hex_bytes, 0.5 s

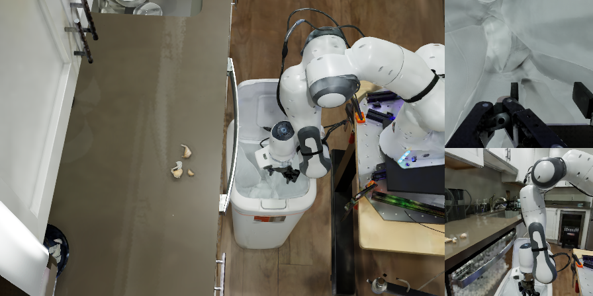R 223 1789 794, 7 100 -1, 87 -7 -48, 64. Camera 1403, 1 89 45, 100 -1 0

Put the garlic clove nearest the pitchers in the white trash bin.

76D7EC47880F7F27E8461
